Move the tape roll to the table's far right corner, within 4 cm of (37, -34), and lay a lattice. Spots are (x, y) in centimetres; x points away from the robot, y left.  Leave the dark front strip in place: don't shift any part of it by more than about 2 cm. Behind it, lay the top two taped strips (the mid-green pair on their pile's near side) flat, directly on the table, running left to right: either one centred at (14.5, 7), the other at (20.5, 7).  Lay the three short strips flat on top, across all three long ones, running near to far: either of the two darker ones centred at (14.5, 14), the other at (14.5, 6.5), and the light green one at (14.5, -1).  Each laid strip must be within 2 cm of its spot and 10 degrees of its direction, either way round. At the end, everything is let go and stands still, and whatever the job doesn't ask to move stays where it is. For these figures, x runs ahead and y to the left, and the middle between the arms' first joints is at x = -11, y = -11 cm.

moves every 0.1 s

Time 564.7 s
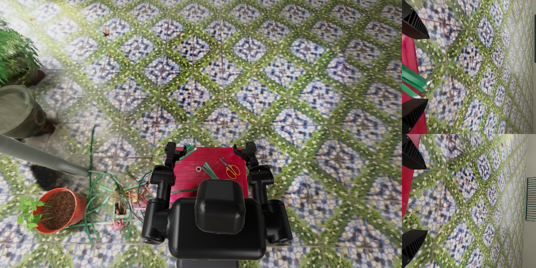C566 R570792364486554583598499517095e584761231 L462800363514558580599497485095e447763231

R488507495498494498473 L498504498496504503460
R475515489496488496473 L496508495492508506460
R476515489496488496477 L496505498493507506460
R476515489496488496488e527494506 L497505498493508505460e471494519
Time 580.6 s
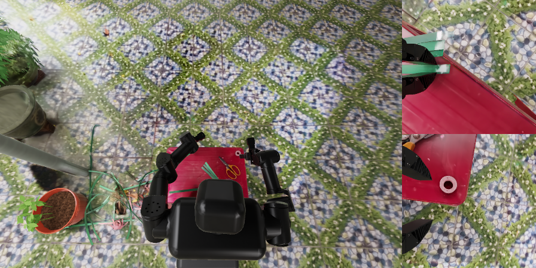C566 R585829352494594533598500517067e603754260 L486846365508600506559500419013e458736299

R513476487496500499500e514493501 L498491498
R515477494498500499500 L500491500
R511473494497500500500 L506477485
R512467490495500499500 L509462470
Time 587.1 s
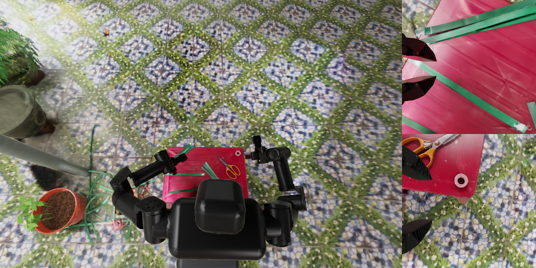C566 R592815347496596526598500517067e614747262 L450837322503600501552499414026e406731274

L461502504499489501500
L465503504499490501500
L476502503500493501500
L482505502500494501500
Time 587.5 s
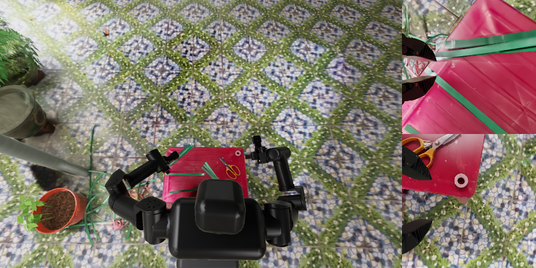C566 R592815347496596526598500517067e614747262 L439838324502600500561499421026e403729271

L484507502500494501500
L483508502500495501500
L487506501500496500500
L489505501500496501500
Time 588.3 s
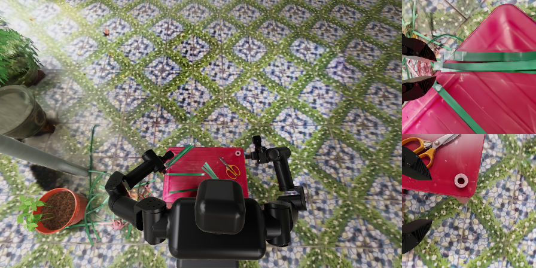C566 R592815347496596526598500517067e614747262 L431843324501600500569499427026e403730270

L492503501500498501500
L494502500
L498500501
hold
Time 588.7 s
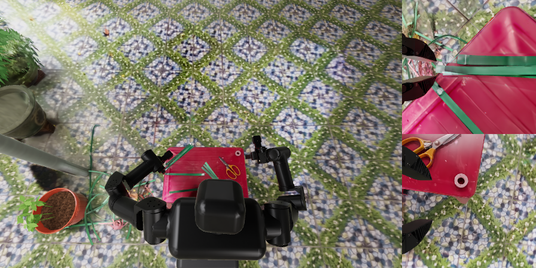C566 R592815347496596526598500517067e614747262 L429843324500600500570500428026e403730270

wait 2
L500502501
L501505500
L502507500
L501506499
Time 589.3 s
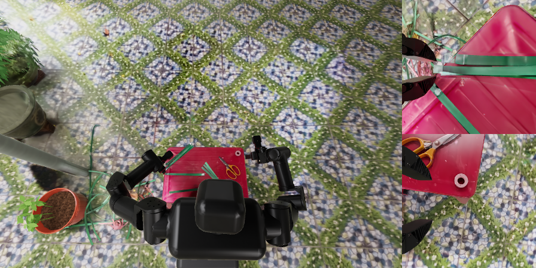C566 R592815347496596526598500517067e614747262 L430845325500600500570500428026e404731270

L501506499500499500500
L500505499
L501503499
hold
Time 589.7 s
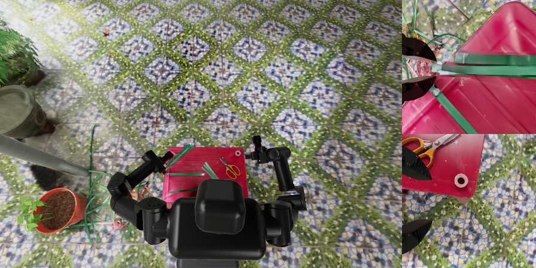C566 R592815347496596526598500517067e614747262 L430847324500600500570500429026e404732270

hold
hold
L500500501500500500474
L500500501500500500474
L499501501500500500482
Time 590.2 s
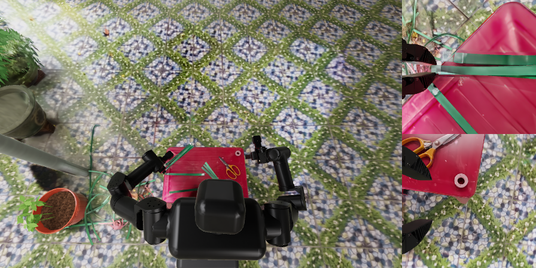C566 R592815347496596526598500517067e614747262 L430846325501600500571500429013e404732270

L499501500500500500489
L499495500500500500489
L498489500500500501489
L500473483
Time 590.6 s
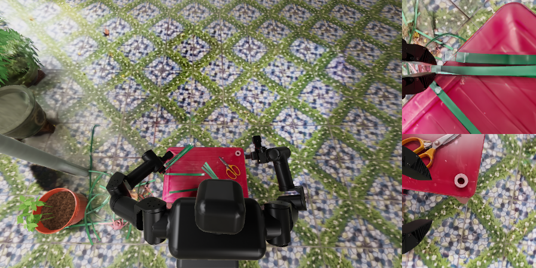C566 R592815347496596526598500517067e614747262 L430843323500600500571500429013e403731269

L503460469
L502473476
L502491492
hold
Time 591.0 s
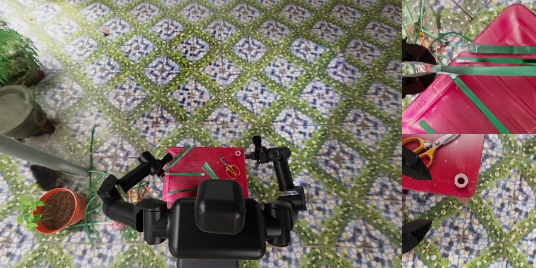C566 R592815347496596526598500517067e614747262 L431835316500600500571500429013e397726264

hold
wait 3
L501500495500509500490
L501500491500517500490
L503500487499520500490
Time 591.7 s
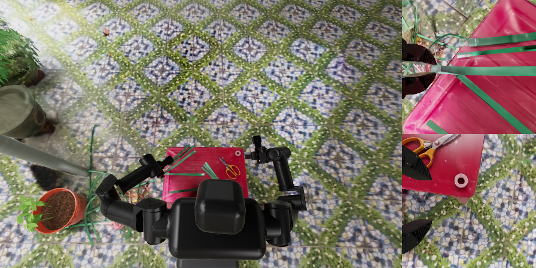C566 R592815347496596526598500517067e614747262 L431835314500600500559500419013e396723264

L502500488500520500490
L502502488500520499490
L502503487499520500490
L502505488499520500490
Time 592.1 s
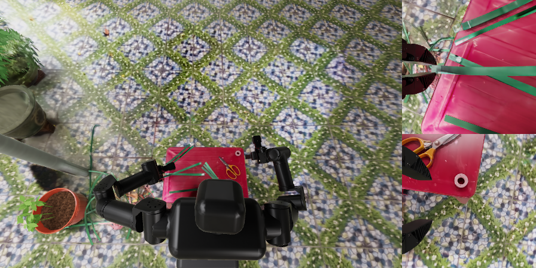C566 R592815347496596526598500517067e614747262 L432836309500600500533500406013e393719263

L503506489500520500490
L500508490500520500490
L501509491499520500490
L499511495500515500490
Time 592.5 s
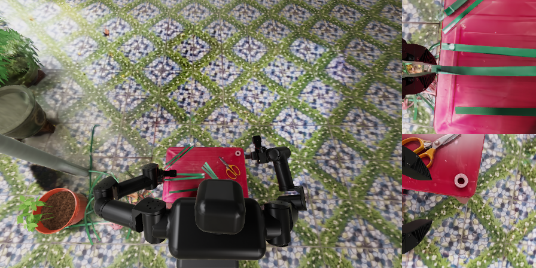C566 R592815347496596526598500517067e614747262 L433839306501600500506500400013e392718262

L498512497500509500490
L498511498500505500490
L501508500500504500490
L501507500
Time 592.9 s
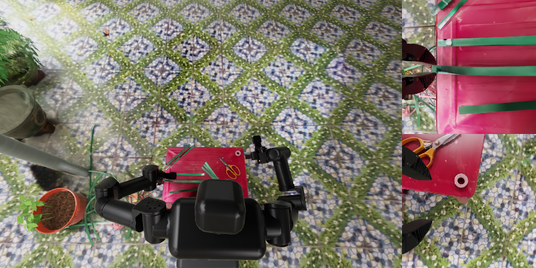C566 R592815347496596526598500517067e614747262 L432843305500600500498500400013e393719262

L501508500
L500508500
L501509499
L501506499
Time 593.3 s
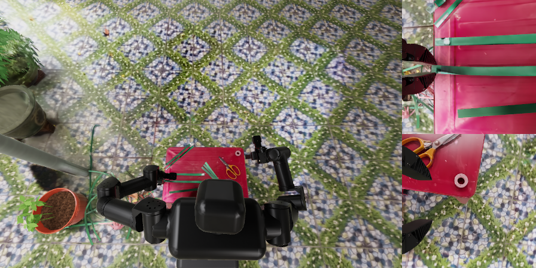C566 R592815347496596526598500517067e614747262 L432845306500600500498500400013e394721263

L501503499
hold
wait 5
L500499500500500500515
L500498500500500500515
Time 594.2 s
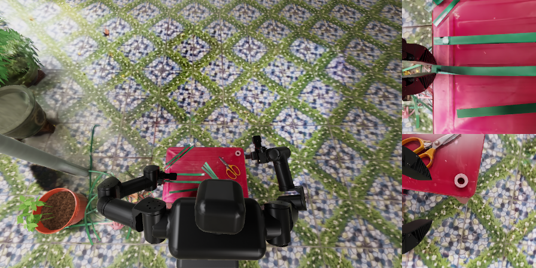C566 R592815347496596526598500517067e614747262 L432846305501600500497500400017e394721263

L503485501499494500513
L507472502499488500506
L515474509501484499500
L521484511501482498500
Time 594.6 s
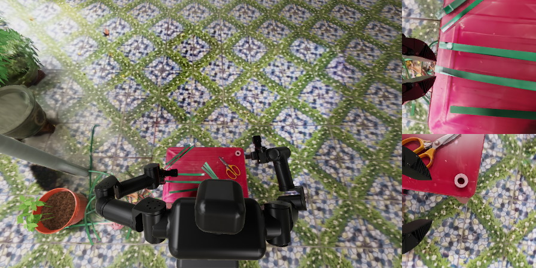C566 R592815347496596526598500517067e614747262 L436838306501600499516499401026e394720263

L524492509500481498500
L525495509500481499500
L525497509500481499500
L525498510500480498500
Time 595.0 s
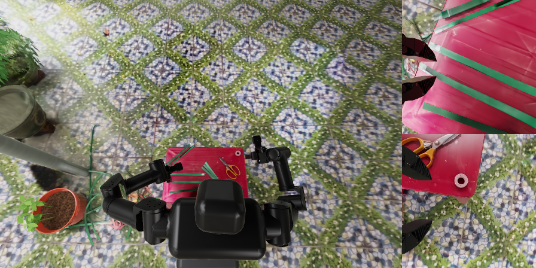C566 R592815347496596526598500517067e614747262 L446837309503600499543498410026e399727266

L522499510500480499500
L522499509500480499500
L524499508500480498500
L523500508500480498500
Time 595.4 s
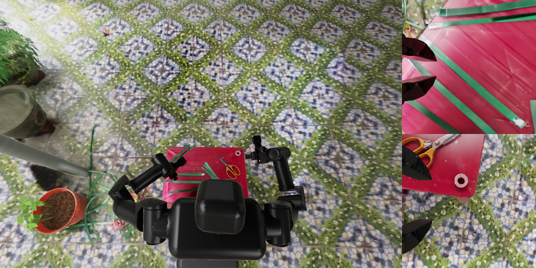C566 R592815347496596526598500517067e614747262 L455836313505600500566497425026e408738265

L523500507499479498500
L523500506499479498500
L523500507499479498500
L521500508499479498500
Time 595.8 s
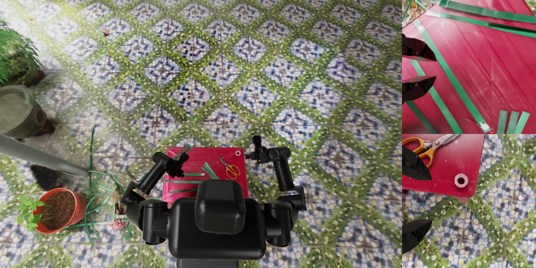C566 R592815347496596526598500517067e614747262 L465836316507600501585495447026e420750261

L520501508499479499500
L521501506499479498500
L523501505499479498500
L522501506499479498500e518509494
